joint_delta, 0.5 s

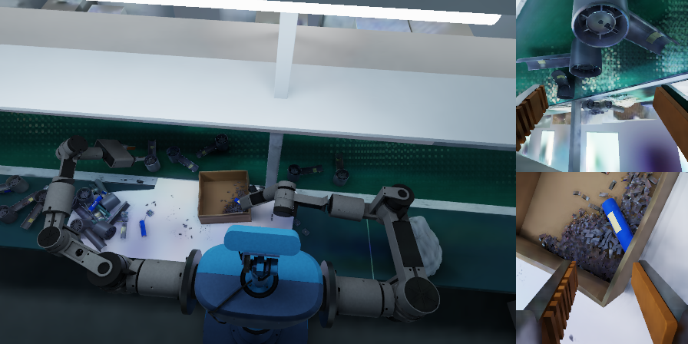R joints 0 96 -78 -100 -62 -123, 364 67 116, 20 45 -87, 53 -80 -29, 31. L joints -4 20 -59 -127 66 -121, 540 562 143, 55 -47 -69, 66 75 2, 68. Camera -178 -2 1203, 54 4 -84, 9 -100 1

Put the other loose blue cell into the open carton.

R548400407679386959501 L500500500500500500501
